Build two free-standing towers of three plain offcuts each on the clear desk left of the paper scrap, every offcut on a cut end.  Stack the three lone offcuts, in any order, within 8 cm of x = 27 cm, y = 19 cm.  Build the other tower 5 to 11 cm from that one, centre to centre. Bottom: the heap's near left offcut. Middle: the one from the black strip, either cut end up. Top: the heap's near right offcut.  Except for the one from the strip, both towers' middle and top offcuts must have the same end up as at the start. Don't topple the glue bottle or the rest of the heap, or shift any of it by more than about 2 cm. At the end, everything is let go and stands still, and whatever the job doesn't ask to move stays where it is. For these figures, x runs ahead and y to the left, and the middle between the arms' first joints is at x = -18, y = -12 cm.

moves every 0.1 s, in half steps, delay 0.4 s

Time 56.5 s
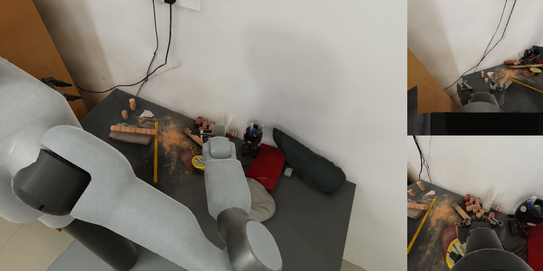C552 R511715412498573569600500503029e518627275 L377673440561560552565501424089e296629321

R497506508
R497506508e506496511
R497506508e508494511
R499502504
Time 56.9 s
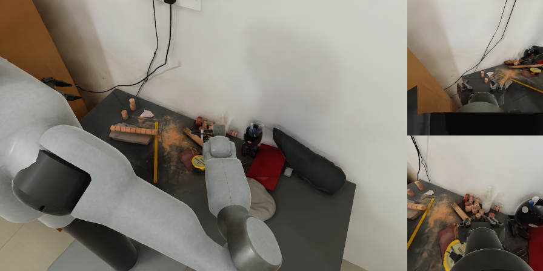C552 R511716413498573569600500503029e519628276 L377673440561560552565501424089e296629321

hold
hold
hold
R500500502502500500485
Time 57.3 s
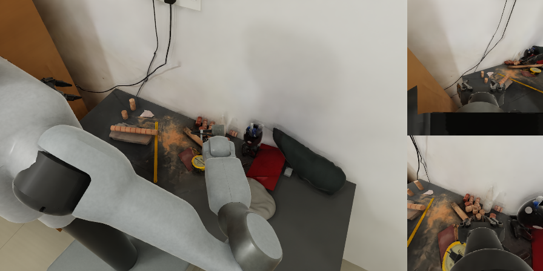C552 R511717414498573569600500503029e519628278 L377673440561560552565501424089e296629321

R500500502502500500485
R500502498500500500489
R498502498498500500494
R498502498500500500494
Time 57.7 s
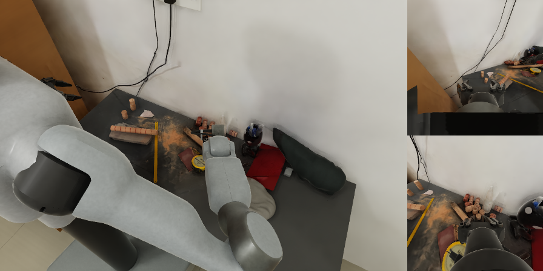C552 R511717415498572569600500503025e519628278 L377673440561560552565501424089e296629321

R498502500500500500494
R500502500500500500504
hold
hold
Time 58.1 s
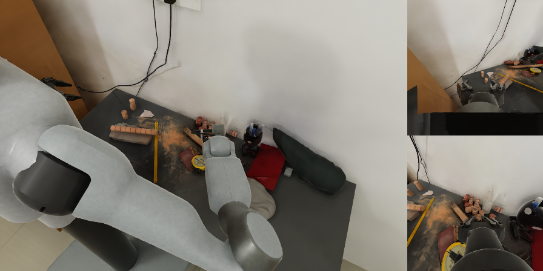C552 R511717415498572569600500503020e519628278 L377673440561560552565501424089e296629321

hold
R501478494
R500454488
R499432492
R497428495
R466442513502492498500
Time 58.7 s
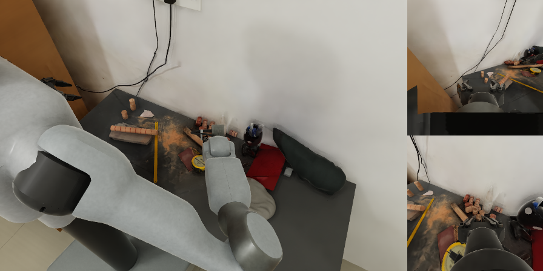C552 R511717414498573569600500503020e520626277 L377673440561560552565501424089e296629321

R437456529502484498500e515488524
R400468548504478501500e513504548
R382474557504474501500
R369476563504472503500
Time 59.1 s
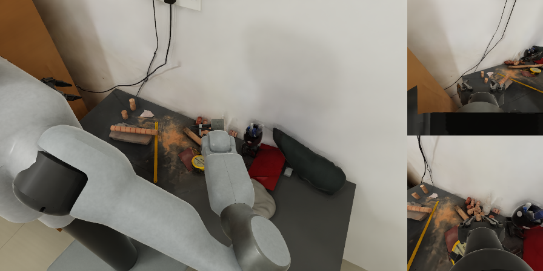C552 R508706412497573568600499505020e521623276 L377673440561560552565501424089e296629321

R365476563504472503500
R363478562504474503500e502516593
R362482560504474503500e503508602
R366482559504474501500
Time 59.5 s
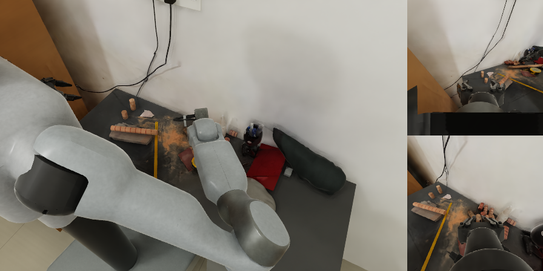C552 R488703421486573566598500522020e523625286 L377673440561560552565501424089e296629321

R366484559504476501500
R360488556504476501500e481506612
R359490554502476502500e478494620
R365490553502476500500
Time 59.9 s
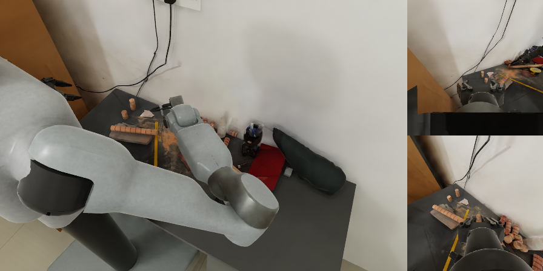C552 R462701431474573563592500539020e521629304 L377673440561560552565501424089e296629321

R364490555504476501500
R374500546502480500500e458488607
R389508540502486500500e459480599
R420510533502492500500
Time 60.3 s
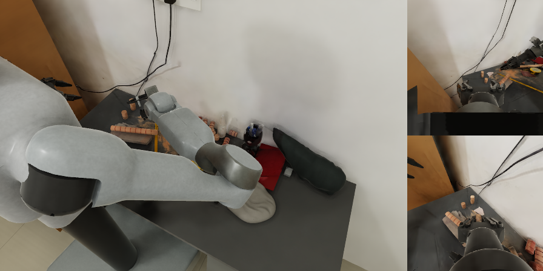C552 R436701441464573558585500553020e516631325 L377673440561560552565501424089e296629321

R438514523
R466506513e483492530
R481500503e497486518
R499494506
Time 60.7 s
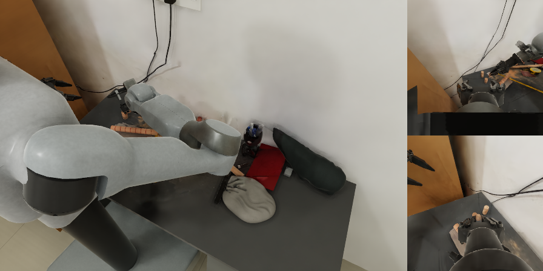C552 R415704449458573554579500561020e509630341 L377673440561560552565501424089e296629321

R499494506
R495494503
R497494504
R498494502
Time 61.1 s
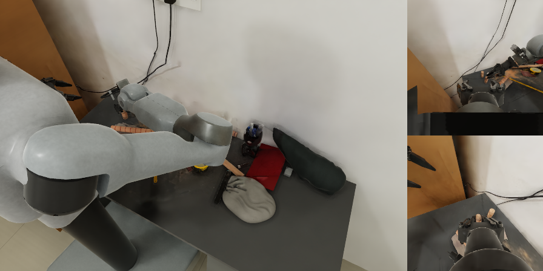C552 R411705450458573554579500561020e505630346 L377673440561560552565501424089e296629321

R498496500
hold
hold
hold
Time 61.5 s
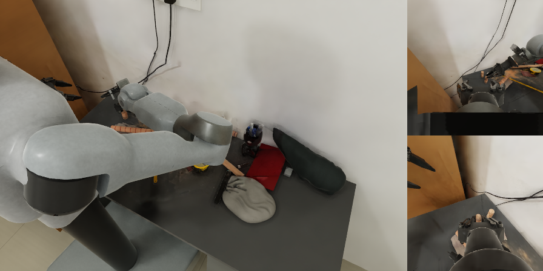C552 R411705450458572555579500561020e505629346 L377673440561560552565501424089e296629321

R502504500
R504510501
R504512501e506478513
R504512499e508472517
R506508501
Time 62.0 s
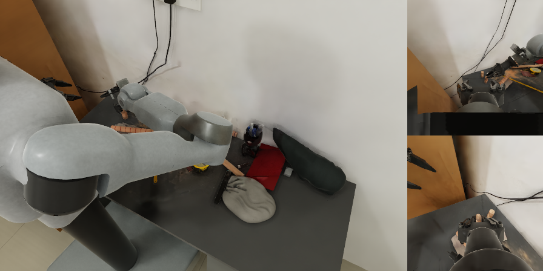C552 R410705450457572555579501561020e506629347 L377673440561560552565501424089e296629321

R504506501
R500508500
R500506500e502476516
R498508498e503472519
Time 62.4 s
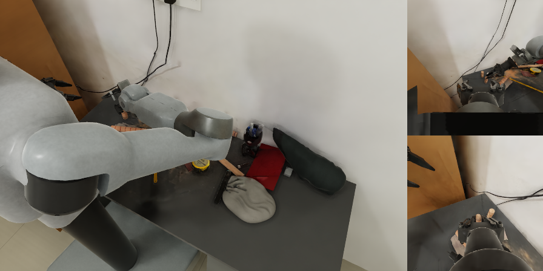C552 R411706451457572555579501561020e506626348 L377673440561560552565501424089e296629321

R502506498
R502504498
R500500500
hold
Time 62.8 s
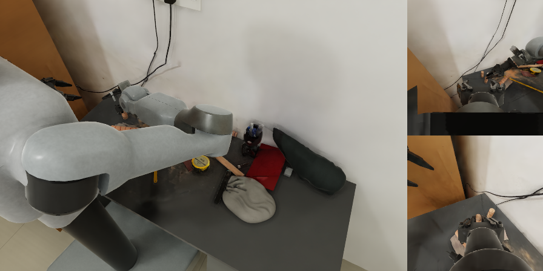C552 R411707451457572555579501561020e507624350 L377673440561560552565501424089e296629321

hold
hold
hold
R500500500500500500516
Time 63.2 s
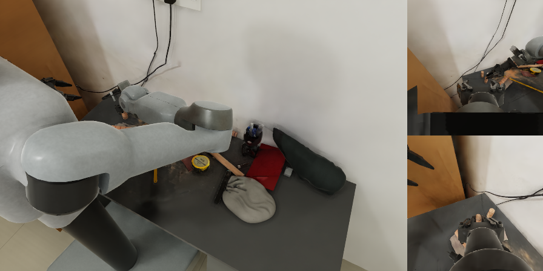C552 R411707451457572555579501561020e507622351 L377673440561560552565501424089e296629321

R500500500500500500516
R500500500500500500512
hold
hold
hold
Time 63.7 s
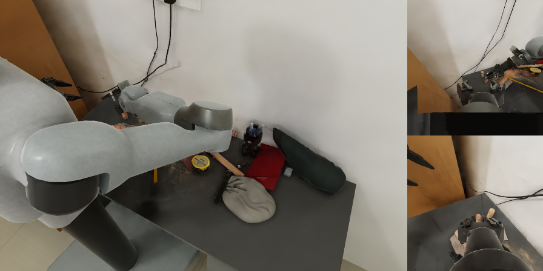C552 R411707451457572555579501561032e507622351 L377673440561560552565501424089e296629321

hold
R510480489
R517460478
R524440475
R526434476e541444484
R526422476e542430488
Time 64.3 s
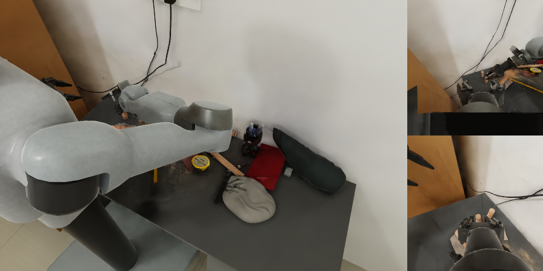C552 R411706449457572554579501561035e508621350 L377673440561560552565501424089e296629321

R528414476
R521424481
R516436488e523440493
R509466495e514454502
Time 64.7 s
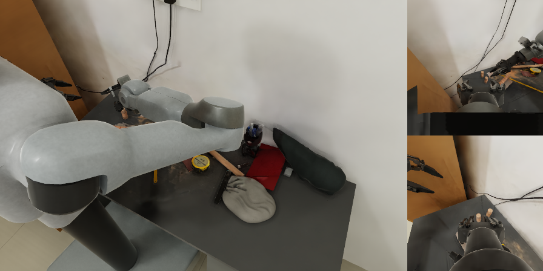C552 R415693444457572554579501561035e514613347 L377673440561560552565501424089e296629321

R508488501
hold
hold
hold
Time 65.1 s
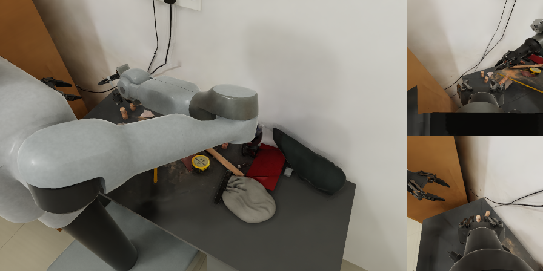C552 R418681441457572555579501561035e519604345 L377673440561560552565501424089e296629321

hold
hold
hold
hold
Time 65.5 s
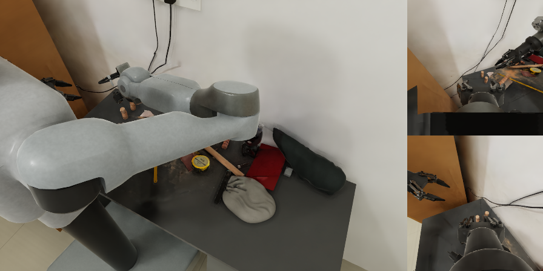C552 R419681441457572555579500561035e519602345 L377673440561560552565501424089e296629321

hold
hold
hold
hold
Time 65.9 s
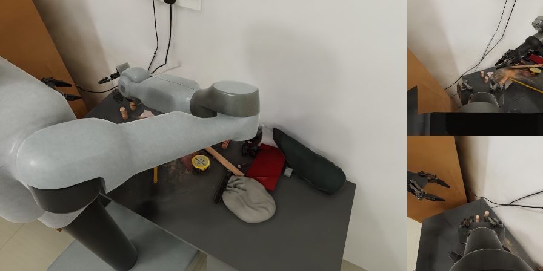C552 R419681441457572555579501561035e519602345 L377673440561560552565501424089e296629321

hold
hold
hold
hold
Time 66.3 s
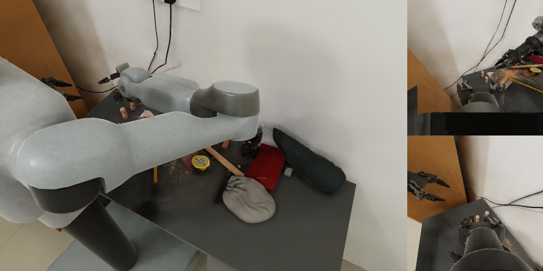C552 R419681441457572555579501561035e519602345 L377673440561560552565501424089e296629321

done
